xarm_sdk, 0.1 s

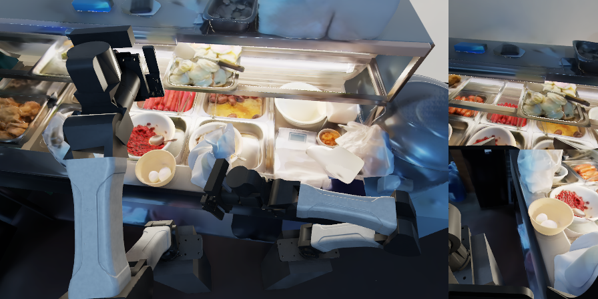R 117 92 154, 32 81 -49, 93 -37 1, 63. L 286 225 472, 98 0 -21, 0 -100 2, 74. Camera -164 47 842, 55 -1 -83, -4 -100 -2
right.set_servo_cartesian([117.3, 92.3, 154.0, 179.1, -60.5, 69.1])
right.set_gripper_position(722)
left.set_servo_cartesian([285.5, 224.5, 471.9, 173.4, -77.9, 6.5])
left.set_gripper_position(850)

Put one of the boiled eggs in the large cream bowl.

right.set_servo_cartesian([125.6, 136.9, 163.3, 179.2, -58.9, 70.1])
right.set_gripper_position(720)
left.set_servo_cartesian([285.4, 224.5, 472.0, 173.4, -78.0, 6.5])
